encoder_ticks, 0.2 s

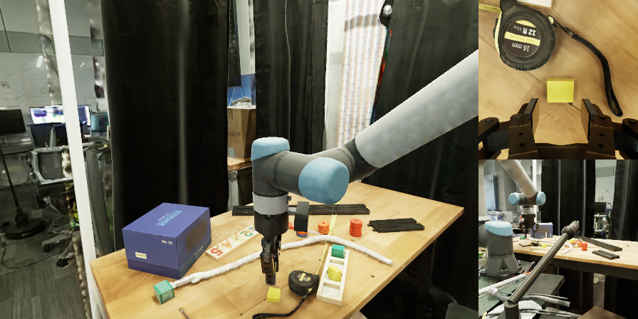R joints -187 -90 128 -129 -90 144, 422 83 69, 1 0 -100, -49 87 -1, 39. Camera 79 500 466, 70 -67 -24, -70 -71 -5
-78,1028,3508,581,1023,3685,39

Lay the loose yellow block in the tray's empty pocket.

-80,1068,3538,511,1023,3678,39
